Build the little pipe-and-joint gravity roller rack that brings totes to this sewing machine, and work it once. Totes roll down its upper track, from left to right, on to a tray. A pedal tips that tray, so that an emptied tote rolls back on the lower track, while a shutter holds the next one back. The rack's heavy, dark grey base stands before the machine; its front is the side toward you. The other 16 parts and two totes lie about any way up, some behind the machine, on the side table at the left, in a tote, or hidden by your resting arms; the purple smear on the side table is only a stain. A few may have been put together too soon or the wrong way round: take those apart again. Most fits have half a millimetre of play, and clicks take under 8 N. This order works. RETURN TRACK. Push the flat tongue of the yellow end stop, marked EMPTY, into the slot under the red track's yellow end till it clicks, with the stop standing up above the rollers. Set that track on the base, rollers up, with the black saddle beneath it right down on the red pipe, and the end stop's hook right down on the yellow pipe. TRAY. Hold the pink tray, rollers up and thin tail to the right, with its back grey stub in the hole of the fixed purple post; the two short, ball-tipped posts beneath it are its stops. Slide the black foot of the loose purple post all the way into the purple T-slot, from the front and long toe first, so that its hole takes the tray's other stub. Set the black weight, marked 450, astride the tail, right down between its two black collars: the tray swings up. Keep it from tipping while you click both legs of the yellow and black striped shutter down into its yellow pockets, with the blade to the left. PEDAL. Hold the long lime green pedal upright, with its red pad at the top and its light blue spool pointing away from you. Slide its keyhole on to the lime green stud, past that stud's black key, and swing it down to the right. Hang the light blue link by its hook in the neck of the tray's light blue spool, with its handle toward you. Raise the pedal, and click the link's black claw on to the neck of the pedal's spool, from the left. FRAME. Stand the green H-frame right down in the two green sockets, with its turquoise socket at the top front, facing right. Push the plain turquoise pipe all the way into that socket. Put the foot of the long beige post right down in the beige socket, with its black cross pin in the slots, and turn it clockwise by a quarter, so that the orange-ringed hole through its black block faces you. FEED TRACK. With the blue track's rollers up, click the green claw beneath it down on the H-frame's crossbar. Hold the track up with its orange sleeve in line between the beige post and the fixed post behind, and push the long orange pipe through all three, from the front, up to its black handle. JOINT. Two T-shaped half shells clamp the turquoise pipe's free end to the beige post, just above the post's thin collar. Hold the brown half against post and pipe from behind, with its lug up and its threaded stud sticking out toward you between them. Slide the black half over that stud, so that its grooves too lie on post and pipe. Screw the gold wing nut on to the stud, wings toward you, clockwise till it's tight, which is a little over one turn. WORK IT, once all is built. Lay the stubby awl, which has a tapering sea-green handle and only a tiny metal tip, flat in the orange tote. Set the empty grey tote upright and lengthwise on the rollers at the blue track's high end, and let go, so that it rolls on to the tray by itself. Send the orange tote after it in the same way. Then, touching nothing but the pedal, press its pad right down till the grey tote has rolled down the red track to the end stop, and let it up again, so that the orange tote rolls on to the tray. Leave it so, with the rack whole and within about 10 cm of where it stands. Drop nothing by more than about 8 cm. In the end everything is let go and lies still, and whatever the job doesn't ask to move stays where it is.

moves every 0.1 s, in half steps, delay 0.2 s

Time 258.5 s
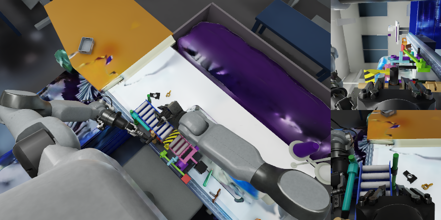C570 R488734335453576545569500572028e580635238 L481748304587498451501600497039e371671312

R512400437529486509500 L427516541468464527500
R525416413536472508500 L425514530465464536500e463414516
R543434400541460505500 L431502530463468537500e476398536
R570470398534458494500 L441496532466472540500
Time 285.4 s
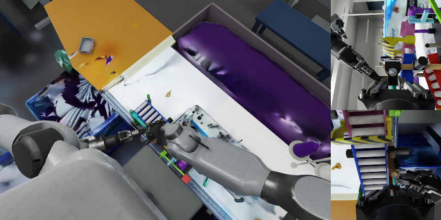C570 R481727316460581543428502430008e581623239 L481733312595497530502600502022e358660301

L501500502495498504490
L501500502497494503490
L501500502500496500490
L501500502503500497490
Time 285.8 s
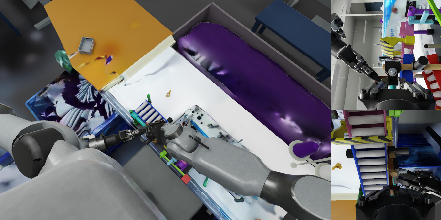C570 R481727316461581543428502430008e581623239 L481733312595501531500600499022e358659301

hold
hold
hold
hold
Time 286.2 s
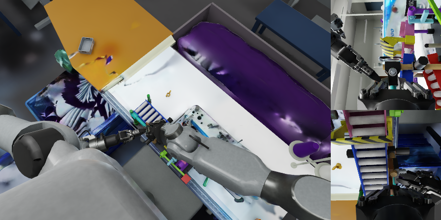C570 R481727316461581543428502430008e581623239 L481733312595499531501600500022e358660300

L501500502500498500514
L501500502500498500509
L500500500500500500507
hold
hold
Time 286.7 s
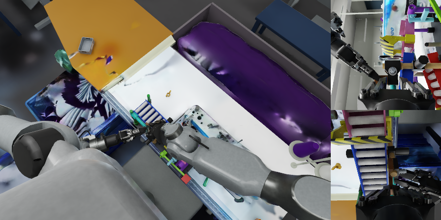C570 R481727316460581543428502430008e581623239 L481733312595499532501600501030e357660300

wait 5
L490500495
L481500493
L456502485
L436502484
L456506488
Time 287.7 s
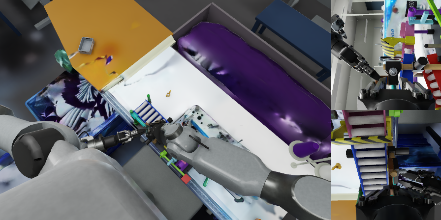C570 R481727316460581543428502430008e581623239 L475732310595498532502600500030e357658300

L486504499
L500500506
hold
hold
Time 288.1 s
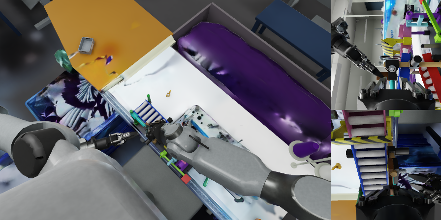C570 R481727316460581543428502430008e581623239 L471733309595499532501600500030e356655300

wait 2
L487454503518510482535
L471408506537518463535
L479402537533522474524
L494402561525522492507e510416576
L531410582505520515500e546362637
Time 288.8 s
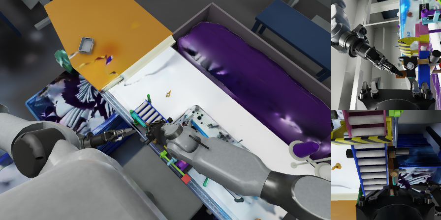C570 R481727316461581543428502430008e581623239 L468715314596478517519596519064e361646312

L557432588485516534500
L587452571470514542500
L603488562457512558500e776304656
L604498566453502562500e696308556
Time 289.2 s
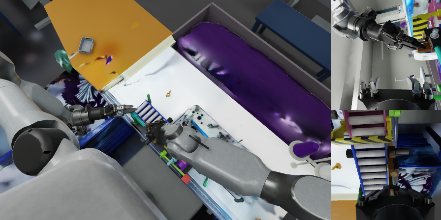C570 R481727316460581543428502430008e581623239 L479705333599500511499600506065e385617338

L591494557456492551500
L573506545454480539500
L570504545456476532500e546410468
L559510547454470529500
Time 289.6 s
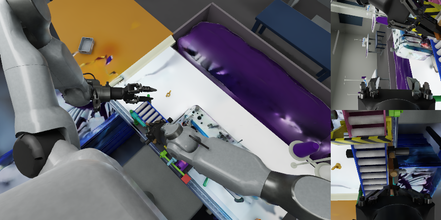C570 R481727316461581543428502430008e581623239 L495708347591540514465589470065e415589347

L551508554457466526500
L538522557457466524500
L531530563457466521500e519488494
L516558574456470519500e511524516
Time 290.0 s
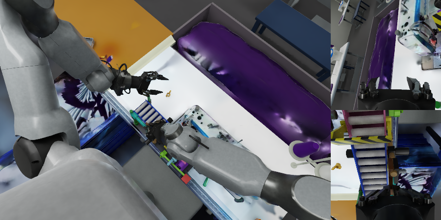C570 R481727316461581543428502430008e581623239 L503713358575563518463564433065e423580344

L507580579453476516500
L493604577455490515500
L490614569461504510500
L483628557464516507500e517642554
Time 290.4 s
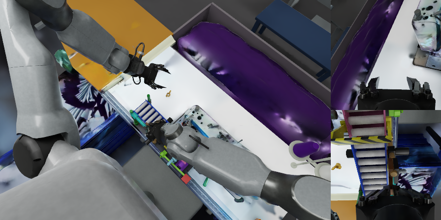C570 R481727316461581543428502430008e581623239 L504731369565576501465531411065e427592350

L481632545466526506500e518668545
L480634538466532503500
L481634530466538503500
L484586527484524503500
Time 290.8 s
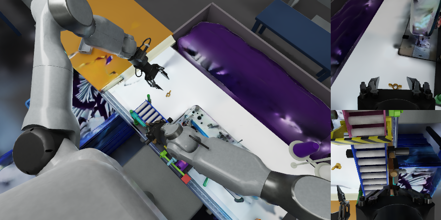C570 R481727316461581543428502430008e581623239 L501754373560574469448506415065e433617357

L494534526500506500500e500558494
L497504515e487510500
hold
L496502498
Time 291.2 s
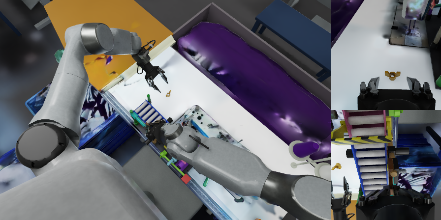C570 R481727316461581543428502430008e581623239 L499764376555572458440500420065e439638357

L496502498
L496502498
L496502498
L496502498
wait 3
L506512492500502500500
L515522484500504500500
L526528481
L528526484500502497500e508530493
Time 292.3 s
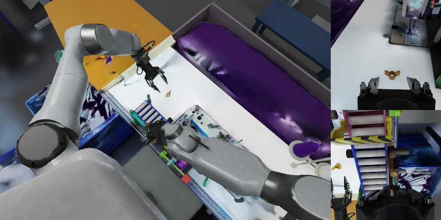C570 R481727316461581543428502430008e581623239 L499767374554572457439499421065e439640357

L524524485e502530493
L524522488
L520518493
L518514493
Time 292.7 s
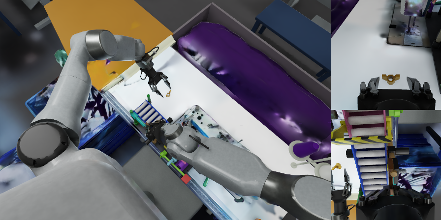C570 R481727316461581543428502430008e581623239 L503772370555571456438499421065e441645355

L511508498
L510504499
L508502501
L507500502
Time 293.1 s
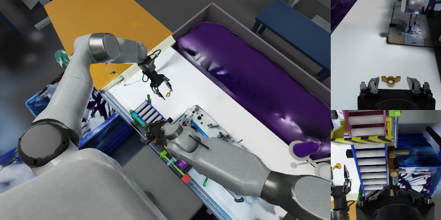C570 R481727316461581543428502430008e581623239 L505774369555571456438499421065e443647355

L505498503
L507498502
L507498502
L505498503
L504498502
hold
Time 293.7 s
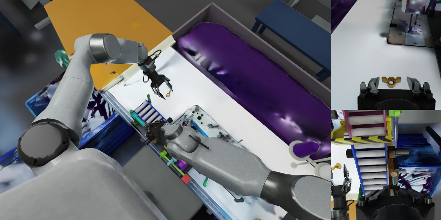C570 R481727316461581543428502430008e581623239 L506774369555571457438500421065e443647355

hold
hold
L500500500500500500460
L500500500500500500460
L500500500500500500460
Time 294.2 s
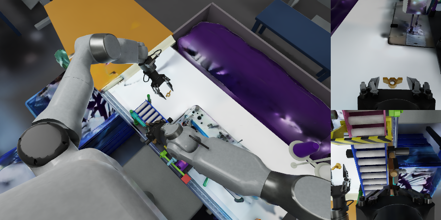C570 R481727316461581543428502430008e581623239 L506774369555571457438500421047e443647355

L500500500500500500460
L500500500500500500460
L500500500500500500460
hold
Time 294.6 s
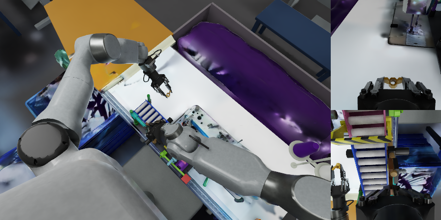C570 R481727316461581543428502430008e581623239 L506774369555571457438500421041e443646355

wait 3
L500482500
L500464500
L501428502502498493490
L500402497504498489490
L505380488506494479490e398408511
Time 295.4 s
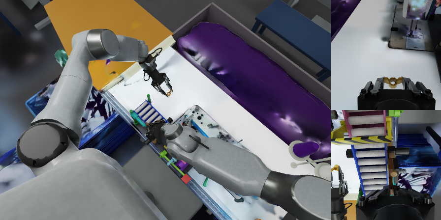C570 R481727316461581543428502430008e581623239 L507764370557570458439503421041e435636356

L513372478508492472490e371420497
L514366464510488462490
L519364457515488459490
L495378436519488457490
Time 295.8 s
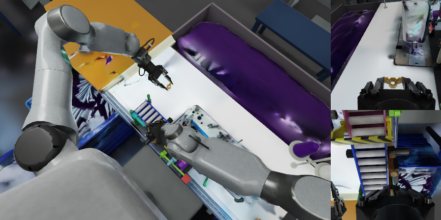C570 R481727316461581543428502430008e581623239 L509742369571562468445520419041e415624355

L483388422525488455490e307524415
L467408400527490458490e298566381
L460416395531490460490
L449432391531492466490
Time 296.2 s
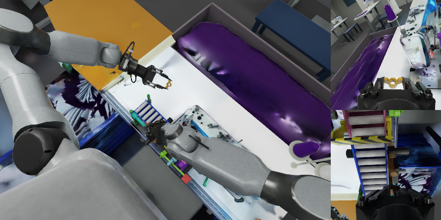C570 R481727316461581543428502430008e581623239 L504721356589544485462551423041e381625338

L439446395532494470490
L430458402533494474490
L421468402530496477490e436532302
L415482407529494475490e460518308
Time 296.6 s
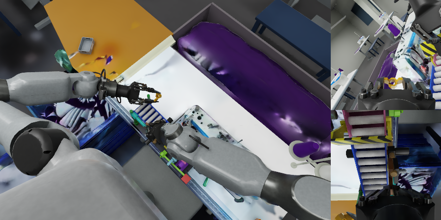C570 R481727316461581543428502430008e581623239 L491711335597525498479576439041e354640301

L409492415529492475490
L409524418523488472490
L411548426523484465490e526552364
L448582436513484460490e537588445
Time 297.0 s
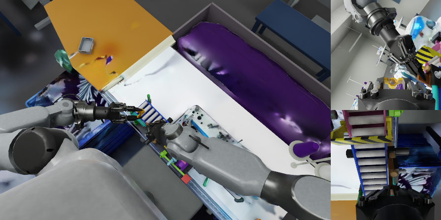C570 R481727316461581543428502430008e581623239 L473708317600505505498591459041e349648267

L478606437506488455490
L513602447497496466490
L534582460496502477490e543592550
L541554468498504483490e532568565
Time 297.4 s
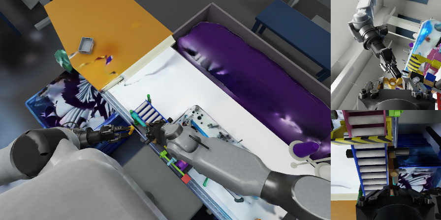C570 R481727316461581543428502430008e581623239 L470724303595472511530589466041e358668257

L540550463497508487490
L521528479498506491490
L507514496e508512512
L500506500
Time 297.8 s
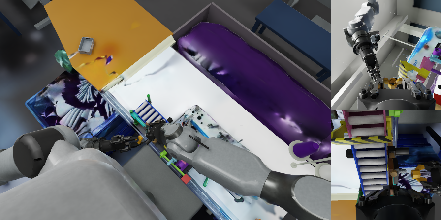C570 R481727316461581543428502430008e581623239 L476731298593464508536586465041e363679263

hold
hold
hold
hold
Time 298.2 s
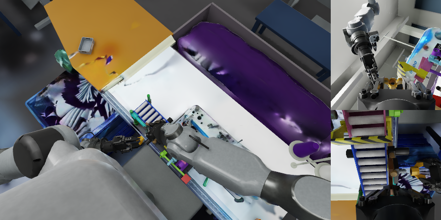C570 R481727316461581543428502430008e581623239 L476732299593464508536586464041e364680265

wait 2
L503500503
L505498506502500499490
L508498506e499500535
L508498506e497498542
L508500503
L510500505
L509498508
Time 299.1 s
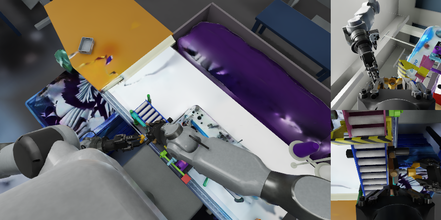C570 R481727316461581543428502430008e581623239 L478731300593464508537586465041e364680269

L508498506e501500528
L508498509e500500534
R497500497 L509498508
R496500495 L509498511
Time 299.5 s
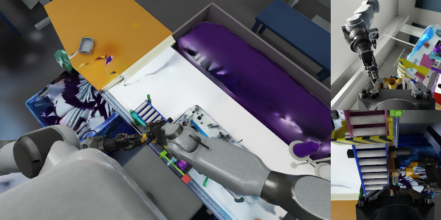C570 R482727317461581544428503431008e581623239 L479731301593464508537586465041e364681272

R496500495 L500500500
L500500500
hold
hold
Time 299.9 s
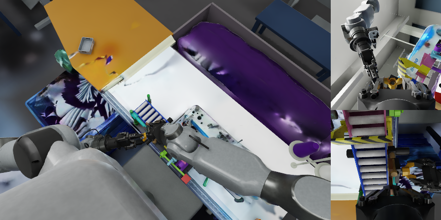C570 R481727316461581543428502430008e581623239 L480731302593463508537586465041e364680274

hold
L501502502509500511490
L501502502521500521490
L498500501526500525490
L498500501525498523490
L500500503525498523490
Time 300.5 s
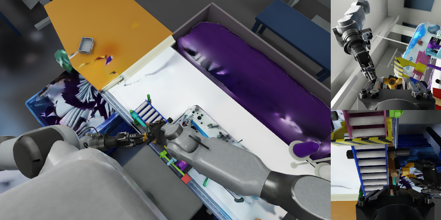C570 R482727316461581543428502430008e581623239 L481732302597474504526593476041e361675274

L500500503526500525490
L500500503525500526490
L500500503524500525490
L500500503525500523490
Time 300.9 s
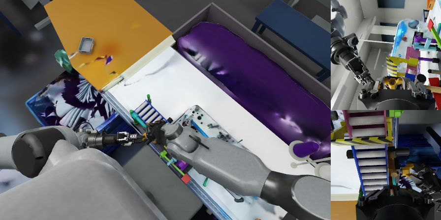C570 R482727316461581543428502430008e581623239 L481733302600494501506600495041e355665275

L500500503526500525490
L500500503526498525490
L500500503526498525490
L500500503524500525490e485456513
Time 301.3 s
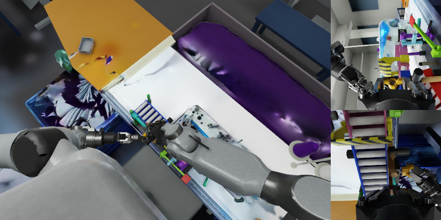C570 R482727316461581543428502430008e581623239 L481734302599512503488598514041e351656276

L500500503524500525490e486458515
L500500503526500525490
L500500503525500523490
L500498503525500523490
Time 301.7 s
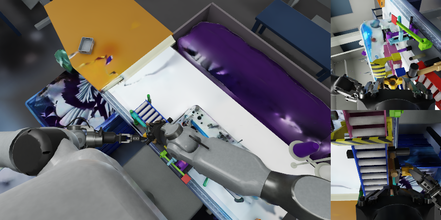C570 R482727316461581543428502430007e581623239 L480734303596527506473591530041e348650276

L500498503524498525490
L500498503515498514490
hold
hold
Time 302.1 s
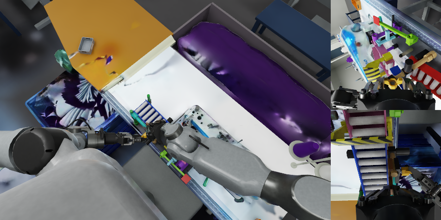C570 R481727316461581543428502430007e581623239 L480735303591540511459581542041e347645276

hold
L501498502500500500516
L501498502500500500516
L500498503500500500513
R505504503
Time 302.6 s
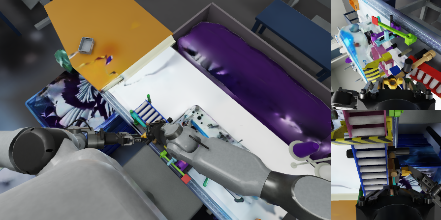C570 R481727316460581543428502430007e581623239 L480735304591540512459581543052e347645276

R504504502
R504502502
R504502502
R504502502
R504502502
R504502502
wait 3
L493498498
L486496496
L472490495
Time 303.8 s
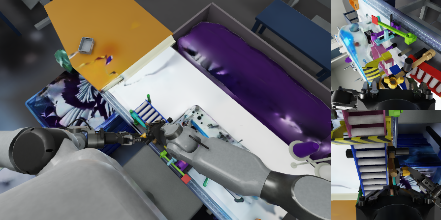C570 R481727316460581543428502430007e581623239 L480734303591540511459581543055e347643276

L461482497
L452482496
L451480498
L470490499
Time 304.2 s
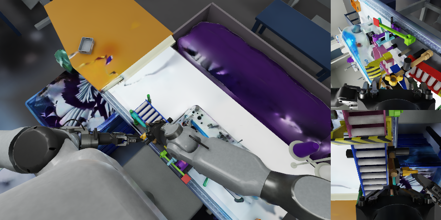C570 R481727316460581543428502430007e581623239 L471730302591540511460581543055e346636274

L490498501
hold
hold
hold
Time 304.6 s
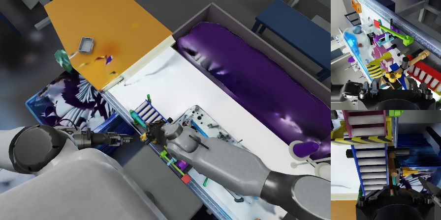C570 R481727316460581543428502430007e581623239 L469730302591540511459581543055e345633274

L497500503499504480460
L496500501499508462460
L488526505500502460460
L494532502500498460475
L507522499500490476489
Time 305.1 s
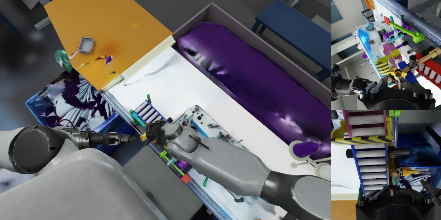C570 R481727316460581543428502430007e581623239 L469728302598517508481588544011e346641272

L520508502502484493500
L517496496502490499500
L507496496
hold
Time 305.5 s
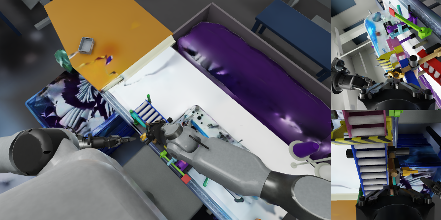C570 R481727316460581543428502430007e581623239 L472729302599506515488589544000e349652267

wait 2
L505502503
L509502508
L512500508
L512500508
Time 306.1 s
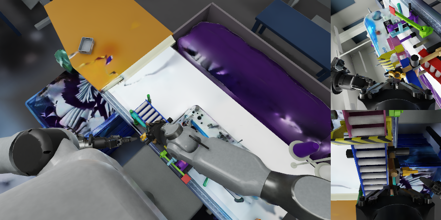C570 R481727316460581543428502430008e581623239 L472730303599506515487589544000e349652267

L512498508
L511498509
L511500509
L511500509
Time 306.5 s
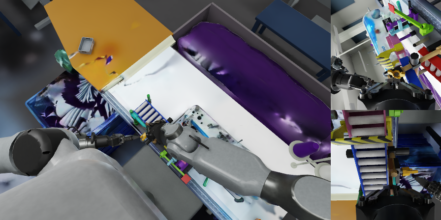C570 R481727316460581543428502430008e581623239 L474730304599506516487589544000e350654267

L512500508
L511498501
L513494494
L511494491
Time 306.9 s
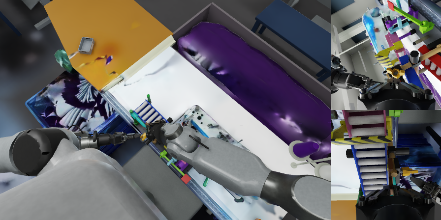C570 R481727316460581543428502430008e581623239 L476729306599506516487589544000e350655268

L511496491
L511500491
L511500491
L509502492
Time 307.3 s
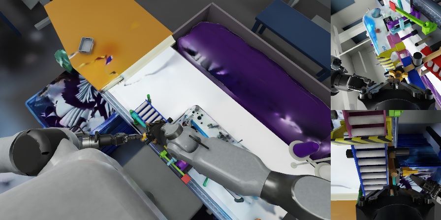C570 R481727316460581543428502430008e581623239 L478729304599507515487589544000e350656268

L512504492
L510506494
L506508495
L505512496
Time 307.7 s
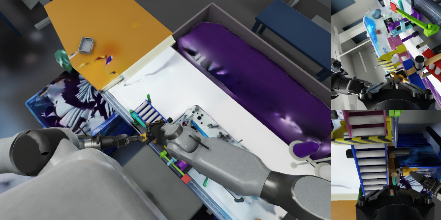C570 R481727316461581543428502430008e581623239 L481729303599506515488589544000e351657267

L505514496
L503516497
R496496501 L502520499
R494496500 L500500500500500500500
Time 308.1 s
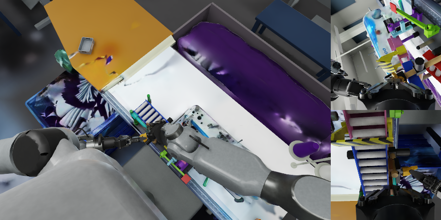C570 R482728316461581543428503431008e581623239 L482730303599505515489589544000e352659267

R494498500 L500500500
R494498500
hold
hold
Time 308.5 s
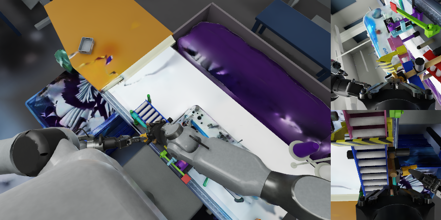C570 R482727316461581543428502430008e581623239 L482730303599505516489589544000e352659267

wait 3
L494500500
L489498502
L490500501
R504502499 L490500501
R504502499 L486498502498502501500
R504502499 L490498503
